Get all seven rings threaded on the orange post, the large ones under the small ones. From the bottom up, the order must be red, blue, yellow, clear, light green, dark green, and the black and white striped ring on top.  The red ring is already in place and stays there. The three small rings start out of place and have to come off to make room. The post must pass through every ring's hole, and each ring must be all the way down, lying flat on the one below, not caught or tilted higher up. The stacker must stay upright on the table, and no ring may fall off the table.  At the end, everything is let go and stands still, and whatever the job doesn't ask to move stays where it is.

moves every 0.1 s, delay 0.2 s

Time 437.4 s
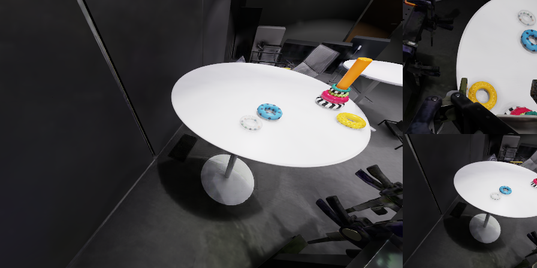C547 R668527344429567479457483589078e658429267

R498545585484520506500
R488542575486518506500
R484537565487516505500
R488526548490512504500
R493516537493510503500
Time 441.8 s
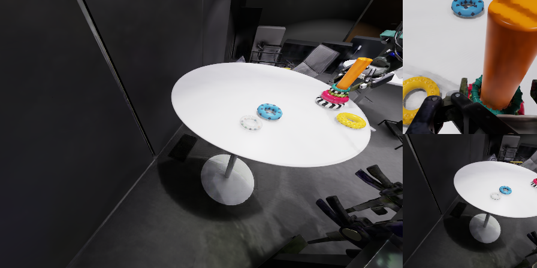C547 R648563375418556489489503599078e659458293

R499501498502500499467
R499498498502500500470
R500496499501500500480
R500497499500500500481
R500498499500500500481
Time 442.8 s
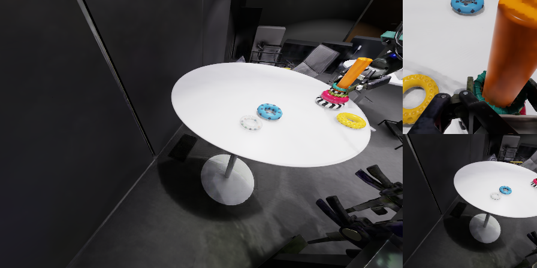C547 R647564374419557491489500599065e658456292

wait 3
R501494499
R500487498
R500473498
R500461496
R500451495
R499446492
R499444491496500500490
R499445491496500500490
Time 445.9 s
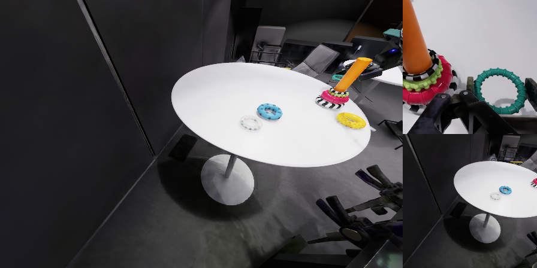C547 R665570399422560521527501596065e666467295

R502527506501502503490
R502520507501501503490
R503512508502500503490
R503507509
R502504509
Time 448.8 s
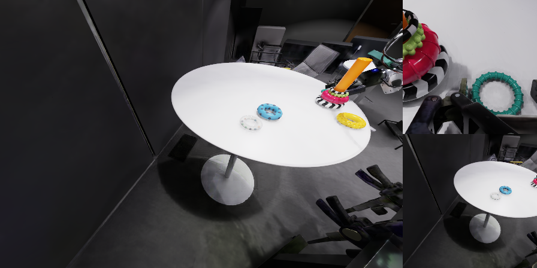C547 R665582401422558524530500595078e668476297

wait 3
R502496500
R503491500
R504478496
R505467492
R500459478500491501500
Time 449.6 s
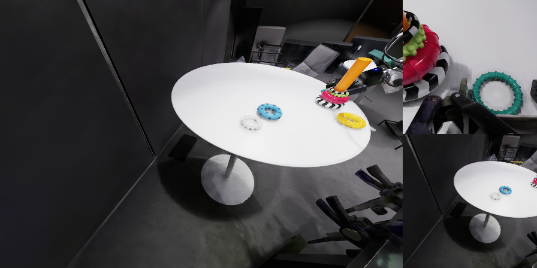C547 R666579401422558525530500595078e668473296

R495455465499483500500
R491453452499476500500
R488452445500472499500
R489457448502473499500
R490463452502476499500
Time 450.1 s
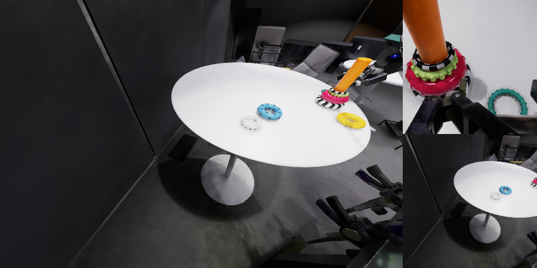C547 R664562388418557506509502600078e667464293

R492474464502482499500
R495484472502486500500
R498494482503490500500
R500500488503493500500
R502503493502495499500
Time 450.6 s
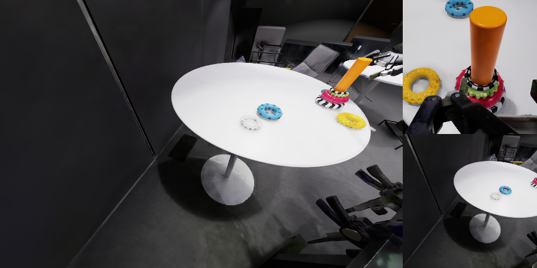C547 R661552378418557492492502600078e666457291

R502503494502496499500
R502502495502496499500
R502502496502496499500
R501501497502497500500
hold
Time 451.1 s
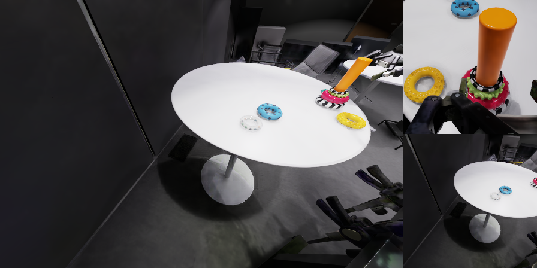C547 R661552377419557491490502599078e666456290

hold
hold
hold
hold
R497503500
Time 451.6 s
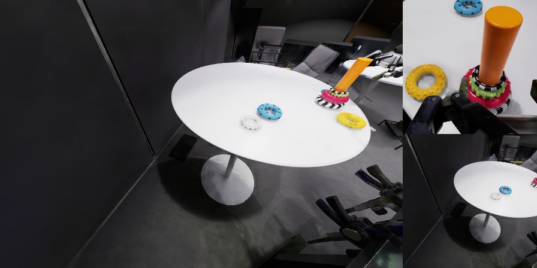C547 R661553376419557490488500599078e666457291

R494507500
R486516499
R479525499
R475531500
R473534502
R478529504
R483524506
R488518507501503500500
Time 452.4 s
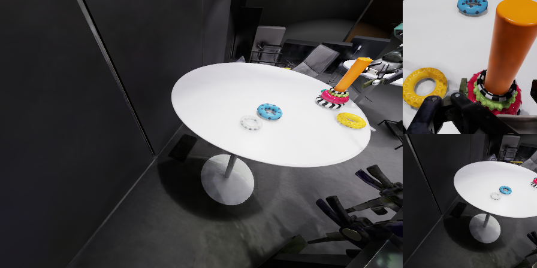C547 R652561373419557487486502599078e663457291

R490515508502503500500
R490513508502503500500
R490513508502503500500
R492511508502504500500
R494509509501504500500
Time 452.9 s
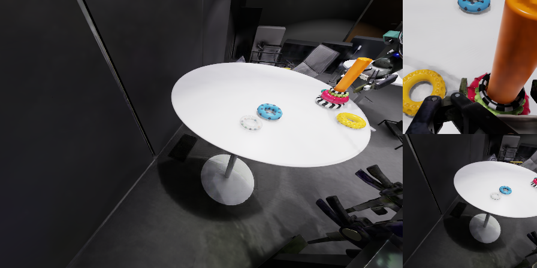C547 R649564373419558487485502599078e661457292

R497508509501504500500
R498506509501503500500
R498506509501503500500
R498506509501503500500
R498506507501503501467
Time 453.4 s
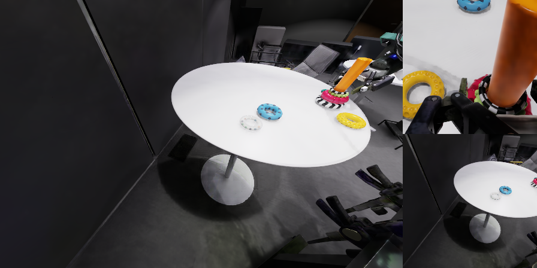C547 R648565373419558488486501599078e661457292

R499506505501502501467
R499505503500501500470
R500502501500500500480
R500501501500500500487
R500501501500500500487
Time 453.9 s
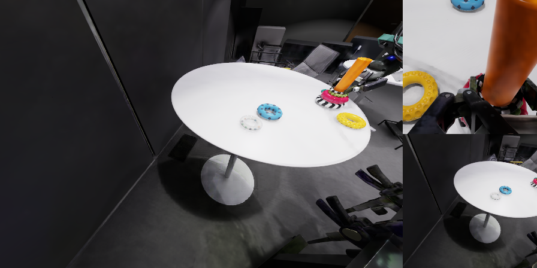C547 R647566375419558490488500599058e661457292

R501501501500500500487
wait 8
R500495499
R500488497
R500474497
R500460496
R499446495
R499436493
R499432489
R500433485497500500490
R499435483496500500490
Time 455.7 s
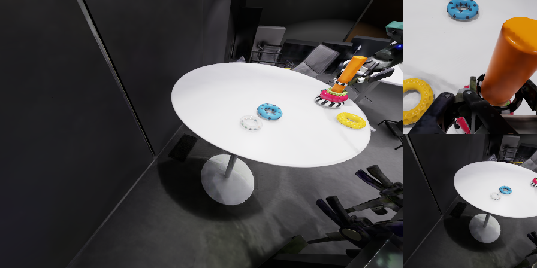C547 R647553378419558492489497599058e660453289

R499437482496500500490
R498442486496500500490
R497447491496500500490
R497460497496501500490
R497472503496501500490
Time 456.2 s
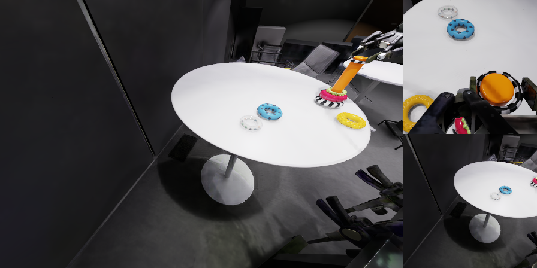C547 R647533380418558493490497599058e660445285

R496483517496503500490
R493490530496505500490
R490502551497509501490
R489515568497512501490
R490536571497514501490
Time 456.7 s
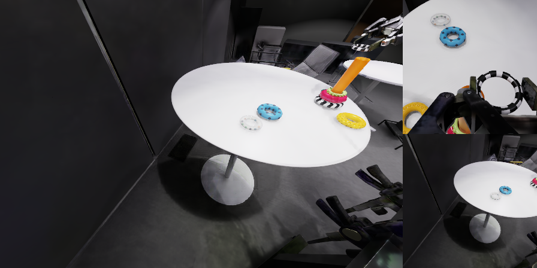C547 R645529390419558499497498600058e660450287

R491552569497516501490
R494567556498516501490
R495575544498516501490
R497577530498515501490
R498575521498514501490
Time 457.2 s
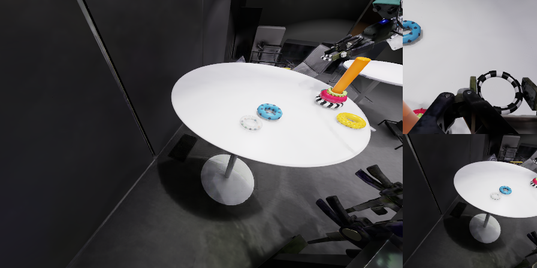C547 R642554411420558515517499598058e661467296

R499562515499511501490
R499551511500508501490
R499533509501504500490
R499521507
R499511506
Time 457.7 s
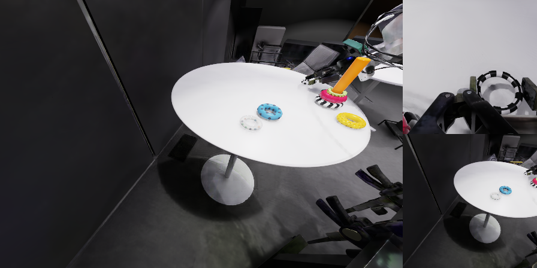C547 R642578415422558523530502595058e661480299

R499506506
R499501505
R499500504
R499500502
hold
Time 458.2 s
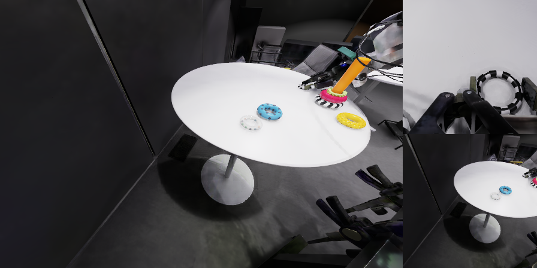C547 R642582416422558524531501595058e661485300

hold
hold
R499500500501499500518
R499500500501499500518
R499500500500499500518
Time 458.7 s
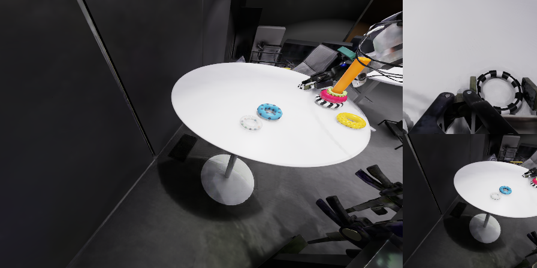C547 R642582416422558525530501595063e661485300

R499498500500499500509
R499496501
R499495500
R499496499
R499498498
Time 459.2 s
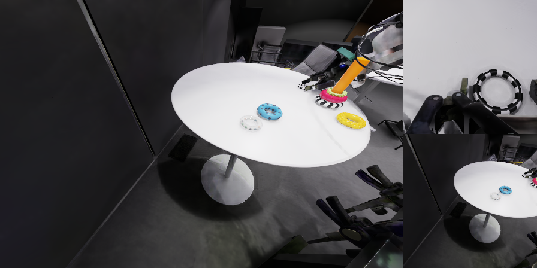C547 R642582417422558525530500595076e661486300

R499498498
R499499498
R500499498
hold
hold
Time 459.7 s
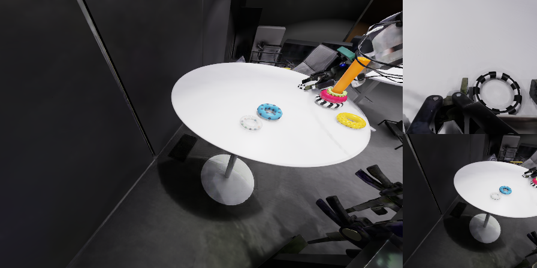C547 R642582416422557524529500596076e661485300

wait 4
R501494499
R502488499
R507477496
R512468493
R516470489499498500500
R517475485499496500500
R523478477499493500500
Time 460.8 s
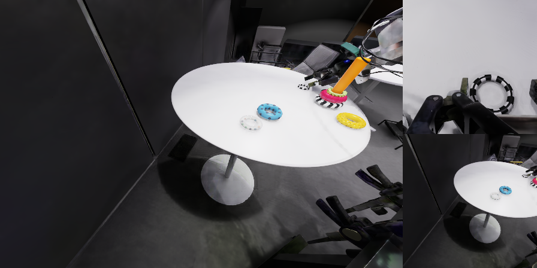C547 R645574416422558523528499596076e663482299

R529480472499491500500
R536475458499486501500
R540469447500482501500
R535466435502480501500
R527465427502479501500
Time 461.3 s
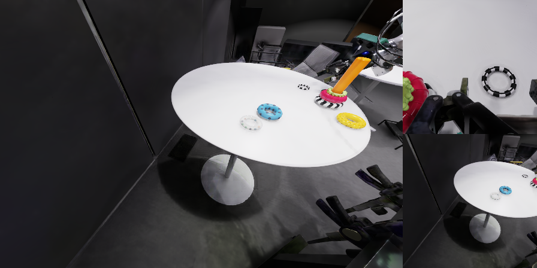C547 R655567406420558511516502599076e667476297

R512470428502481501500
R499475431502483501500
R491483445503487501500
R489489457503490500500
R490494471503493500500
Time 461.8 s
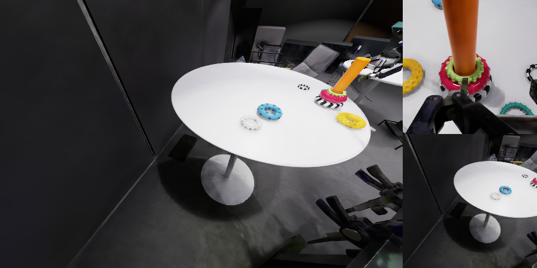C547 R663556383418557493493502600076e670465293

R492497480502496500500
R495498487502497500500
R497499491502498500500
R498500493503498500500
R498500494503498500500
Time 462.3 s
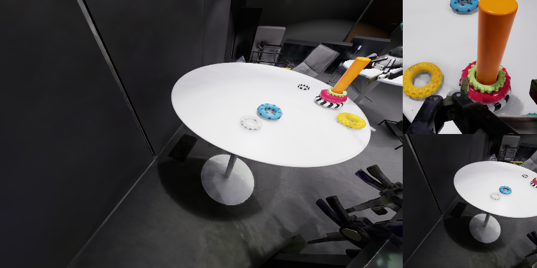C547 R662555378418557491490503599076e669459291

R498500495502498499500
R498500497
hold
R499501502
R500501502
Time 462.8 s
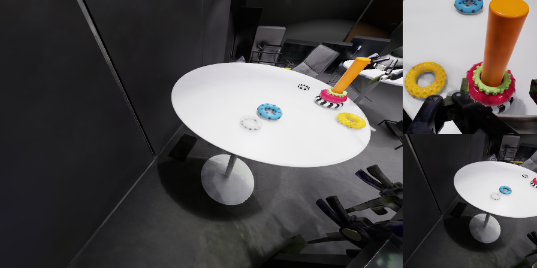C547 R661555376419557490488501599076e668458290

R501502502
R501501501
hold
hold
hold
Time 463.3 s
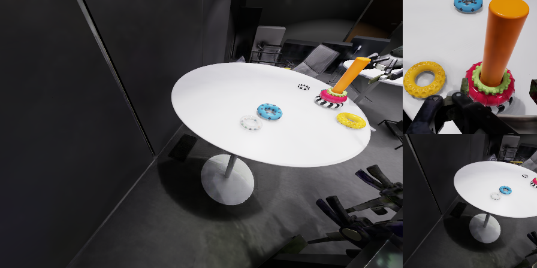C547 R661555376419558490488501599076e667457291

R497504501
R493509501
R485517500
R478525500
R474530500
R473531501
R477526502
R482520503
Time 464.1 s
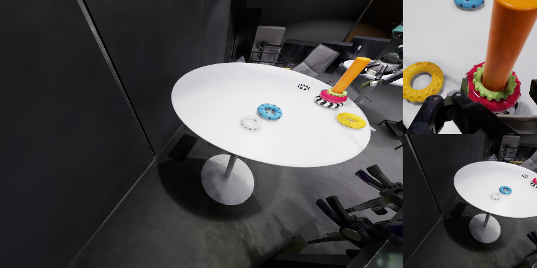C547 R654562375420559489487501599076e666458291

R486514504501502503500
R489510505501502503500
R489508505501502503500
R489508506501502502500
R491507506501502502500
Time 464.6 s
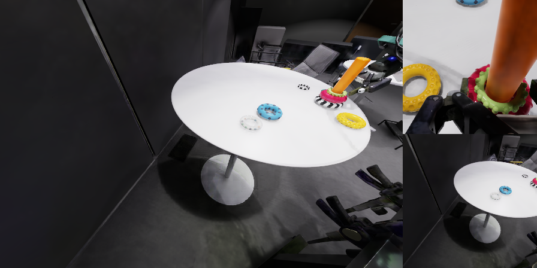C547 R649567374420559488487502599076e663459292

R493506506
R495504506501502502500
R496503506501502502500
R497503506501502502500
R497503505
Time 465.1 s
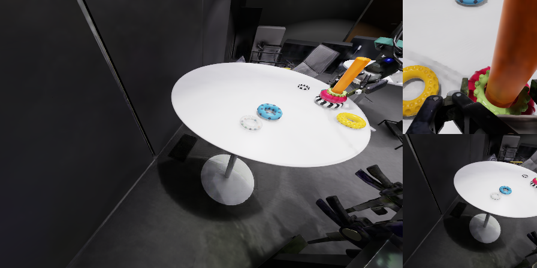C547 R648568375420559489487501599076e663459292

R498503503501501501469
R499502502500500501469
R500501502500500500472
R500500501500500500481
R500500501500499500481
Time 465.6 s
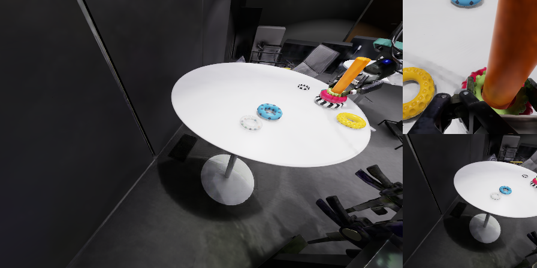C547 R647569376419558491489500599064e663460293

R500500501500499500481
hold
hold
hold
hold
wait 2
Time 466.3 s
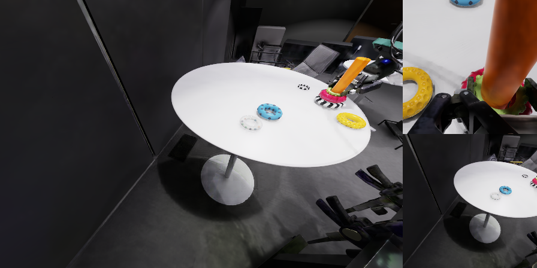C547 R647569376419558491488500599064e663460293

hold
R501500498
R501500498
R501500498
R501500498
R502500498
R502500499
R502500499
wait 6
R500494499
R499487498
R499473497
R498459497
R498446497
R497439496
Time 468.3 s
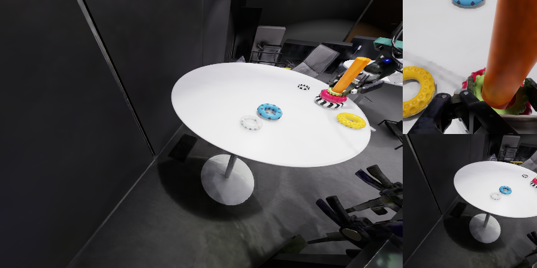C547 R648565376419558489487500599064e663458292

R496437495
R495438493
R495440492
R494442491
R494443492
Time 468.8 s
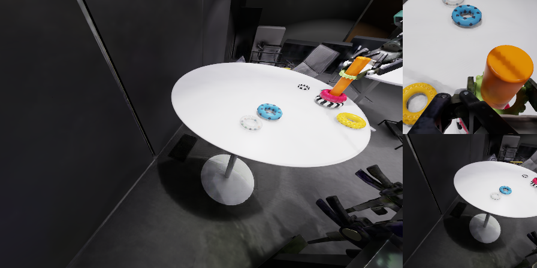C547 R648547377419558489486499599064e662450288

R493444493
R491454489
R489463484
R482474471
R475481460
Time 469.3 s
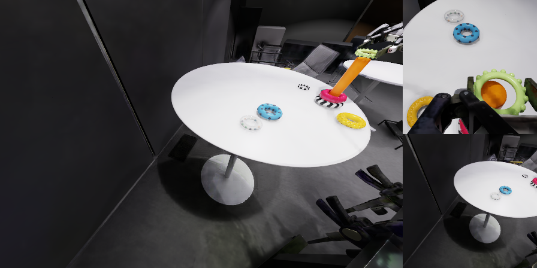C547 R648529376419558489486499599064e661441281

R465495443
R458507431
R455526424502503499490
R455540420502502499490
R458551422503502500490
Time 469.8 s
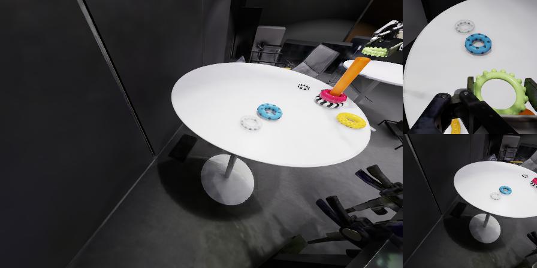C547 R638531362419557487486503599064e657434275

R460558427503503500490
R462562434504503501490
R464564438503503500490
R466563442503503500490
R468563445503503500490
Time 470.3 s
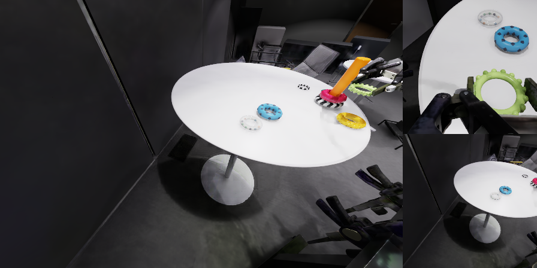C547 R624557336419557487486503599064e652429270

R474558455503502500490
R479553463502502499490
R487541476502502499490
R492532486502502498490
R496523493503502498490
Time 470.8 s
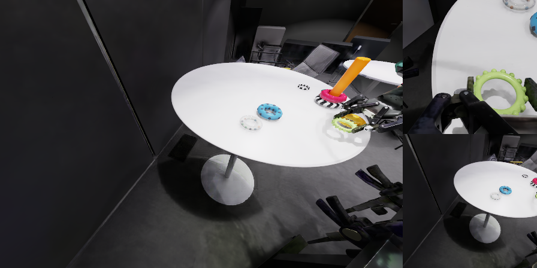C547 R617576322418556488487502599064e650433275

R497519496503502498490
R497512498502502498490
R497508499
R497505499
R497504499
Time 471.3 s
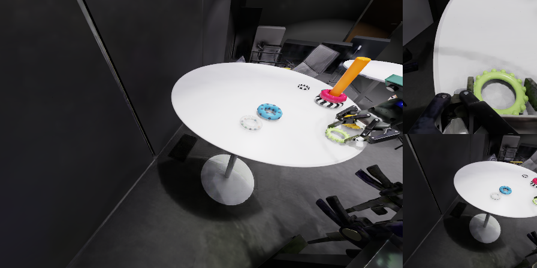C547 R616581321418556488487502599064e650436278

R497503499
R496504498
R497503497502501499516
R498502495501500499516
R499501495501500499516
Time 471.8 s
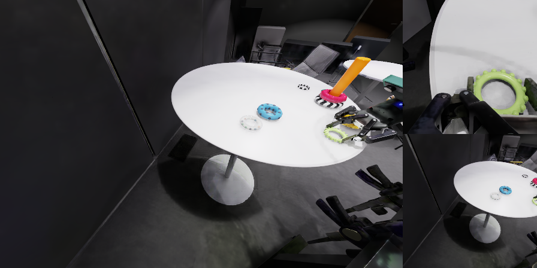C547 R616582322418557490488501599064e649437279

R500500496500500500508
R500498499
R500497500
R500497501
R500497501
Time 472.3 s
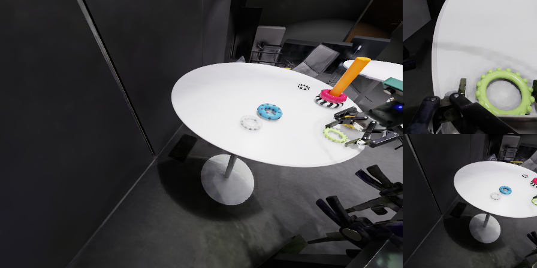C547 R615583321419558490488501599080e649437279

R500497501
R500497501
R500497501
R500497501
R500497500
R500498500
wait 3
R502493499
R503487499
R506477500
R508469500498502500500
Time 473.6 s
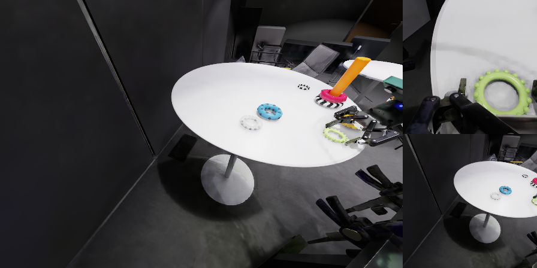C547 R615581322419557491488499599080e649435277

R504472502494505499500
R500477503491507498500
R484484514485513498500
R471489526479518498500
R467494528473524497460
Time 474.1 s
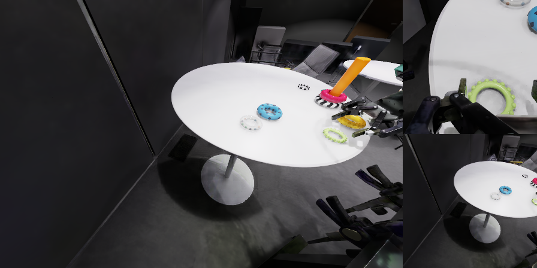C547 R615572325418556495499507600080e648431273

R469499528468529496460
R475503526466532495460
R479505525465535495470
R480505525464536496480
R480504526464536496490
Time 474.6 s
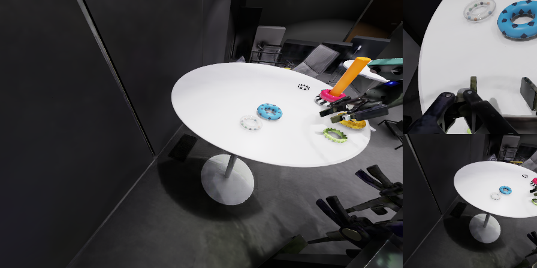C547 R604570334418557503534544583043e644430271

R478504527464536496500
R477504528464536495500
R475504529465535495500
R473505530465535495500
R475505529468532496500
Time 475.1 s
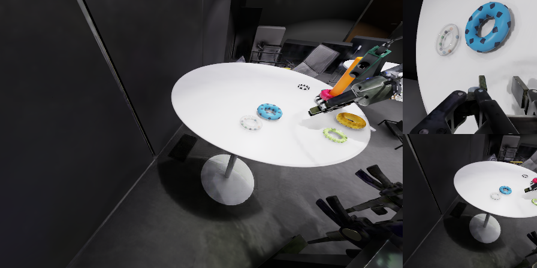C547 R597570341423562511561569539037e640430271

R477506528471530496500
R483507523479523497500
R488509519484517497500
R493511514490511498500
R497512511494506498500
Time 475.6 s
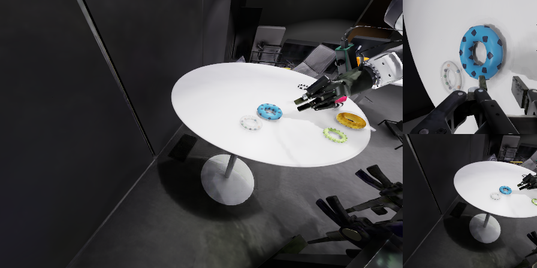C547 R589569349428568514568573493037e635430270

R498513509497503498500
R499513508498502497500
R498512508499502497500
R498511507499501497500
R497509506
